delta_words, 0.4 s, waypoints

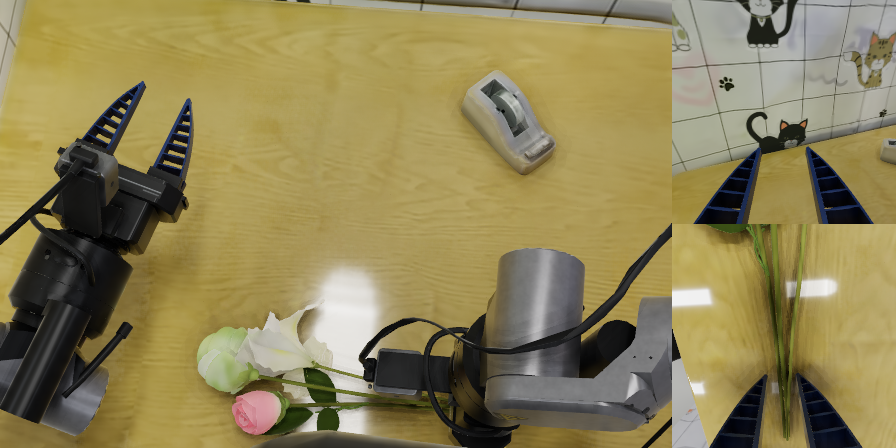R 134 900 81, -8 99 -8, 14 9 99, 28. L -167 730 350, 37 0 93, 93 0 -37, 44. Camera 920, 0 95 30, 100 0 0

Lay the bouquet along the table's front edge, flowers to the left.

R right 5 up 55 away 6 tipaway 0 open 22 L right 0 open 1
